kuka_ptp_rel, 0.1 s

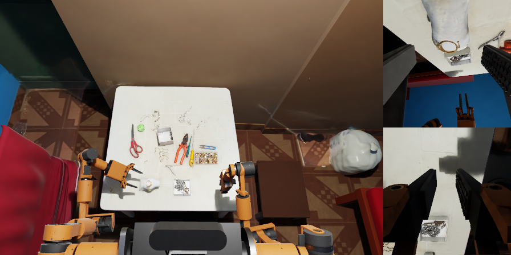R joints 111 -100 -98 -97 -7 119 92, 316 -180 144, 0 0 -100, -100 -9 0, 23. L joints -97 -88 86 -90 -47 107 -78, 357 263 108, -16 -69 -71, 96 -28 6, 71. Camera 29 6 1496, 42 -2 -91, 0 -100 2

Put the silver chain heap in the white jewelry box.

R: GRIP(24.8)
L: PTP_REL {A1 1.08, A2 -0.93, A3 5.26, A4 -5.34, A5 4.36, A6 0.64, A7 0.16}
L: GRIP(64.8)
